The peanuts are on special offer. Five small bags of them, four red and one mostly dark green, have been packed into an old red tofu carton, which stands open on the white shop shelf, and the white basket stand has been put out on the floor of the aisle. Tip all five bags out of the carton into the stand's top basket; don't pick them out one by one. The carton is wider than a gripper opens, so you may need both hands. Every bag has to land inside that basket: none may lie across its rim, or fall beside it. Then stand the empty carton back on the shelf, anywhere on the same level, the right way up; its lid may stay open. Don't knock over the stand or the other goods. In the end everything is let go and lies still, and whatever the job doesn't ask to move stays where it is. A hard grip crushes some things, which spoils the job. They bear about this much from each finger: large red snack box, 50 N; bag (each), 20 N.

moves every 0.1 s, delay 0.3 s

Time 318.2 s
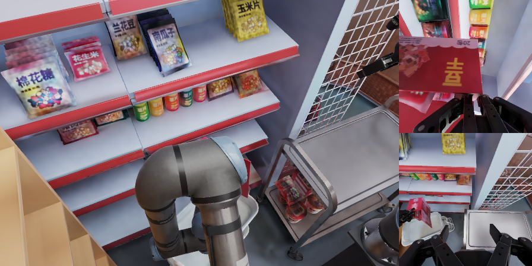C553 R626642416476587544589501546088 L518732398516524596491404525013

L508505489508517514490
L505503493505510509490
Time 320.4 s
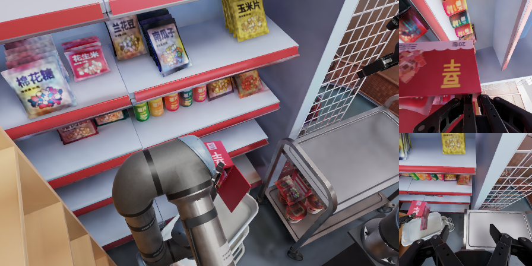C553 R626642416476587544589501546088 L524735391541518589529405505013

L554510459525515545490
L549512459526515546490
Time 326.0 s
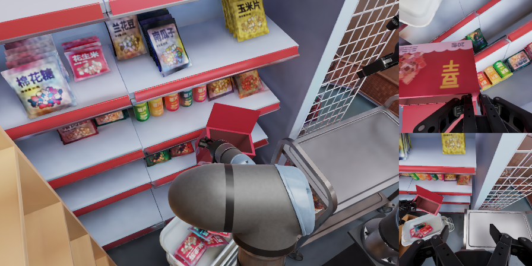C553 R626642416476587544589501546088 L508725415469558575407465488013

L451504583503481480490
L453506585502489488490
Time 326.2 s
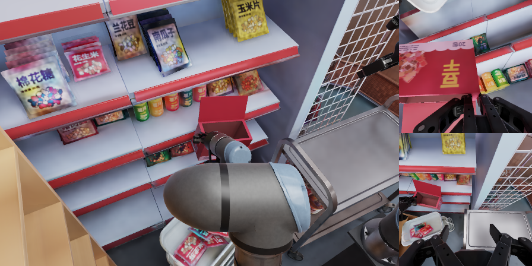C553 R626642416476587544589501546088 L503724421467562571406481473013

L454507585501494493490
L460510577501497496490
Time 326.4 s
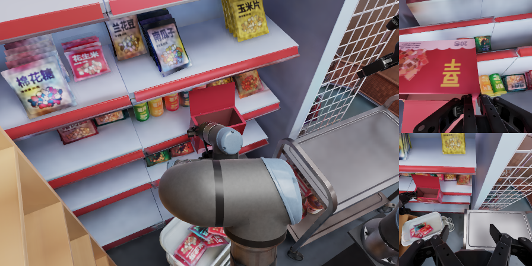C553 R626642416476587544589501546088 L497724430467565568408494461013

L464512569
L474515551
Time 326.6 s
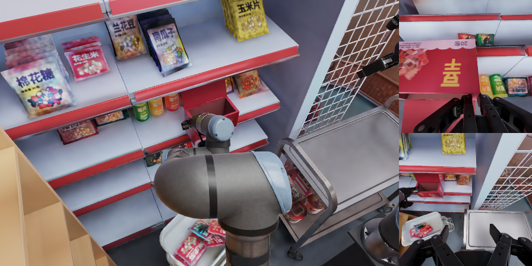C553 R626642416476587544589501546088 L492725440467567567410500456013

L482517535
L490513520
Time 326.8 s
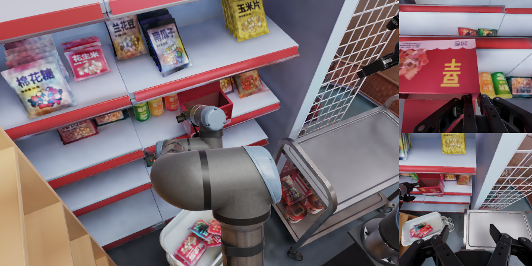C553 R626642416476587544589501546088 L486726450468567567411502455013

L494509511
L497505506
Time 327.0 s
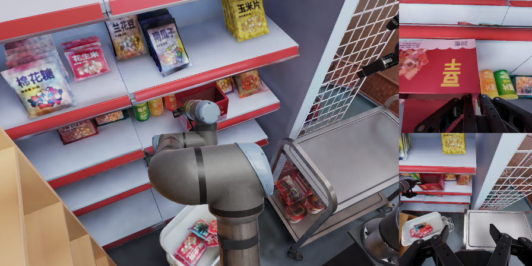C553 R626642416476587544589501546088 L483728457468567567411503455013

L499503503
L499502501
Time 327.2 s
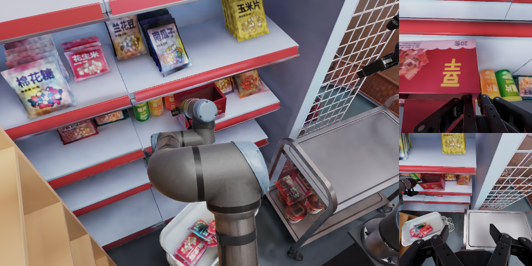C553 R626642416476587544589501546088 L481730460468567567411503454013

L500502500
L500502500
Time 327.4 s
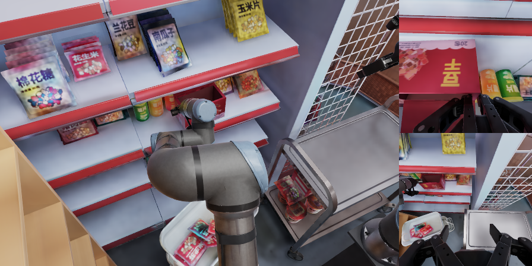C553 R626642416476587544589501546088 L481731461468567567411503454013

L500502500
L500502500
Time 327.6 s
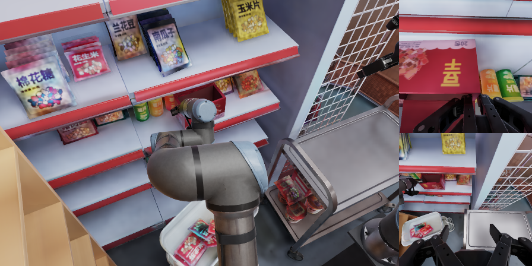C553 R626642416476587544589501546088 L481731461468567567411503454013

L500502500
L500502500
L500502500
L500502500
L500502500
L500502500500500500524
L500502500500500500524
L500502500500500500524
L500502500500500500524
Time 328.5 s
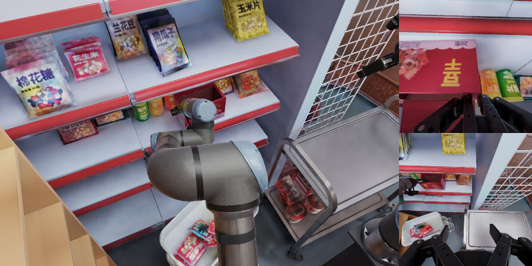C553 R626642416476587544589501546088 L481731461468567567411503454013

L500501500500500500518
hold
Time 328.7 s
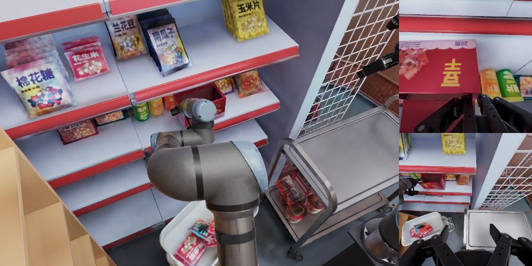C553 R626642416476587544589501546088 L481731461468567567411503454016

hold
hold
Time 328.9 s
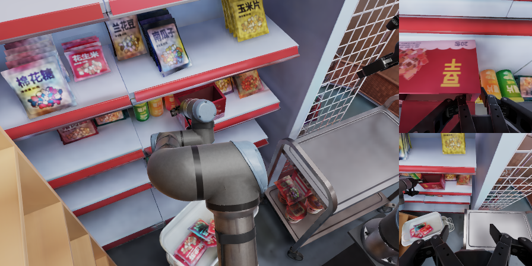C553 R626642416476587544589501546088 L481731461468567567411503454036

hold
hold
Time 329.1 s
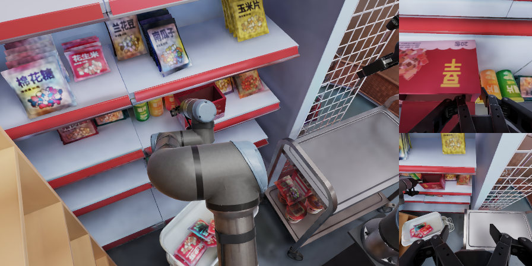C553 R626642416476587544589501546088 L481731461468567567411503454037

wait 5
L503492494
L506483487
L514471472
L521460459
L528457445
L533456435
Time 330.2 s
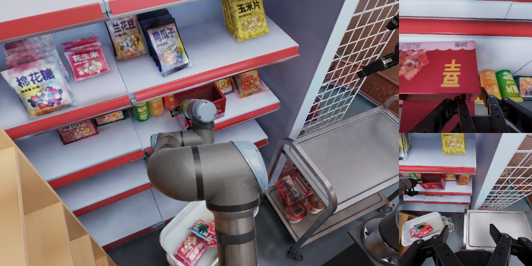C553 R626642416476587544589501546088 L481730460468567567411503454037

L531462439
L528468445
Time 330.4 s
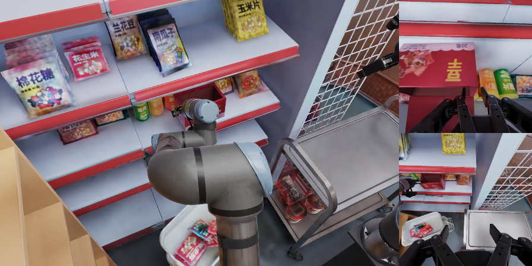C553 R626642416476587544589501546088 L483726455468567567411503454037

L519477461
L512485475
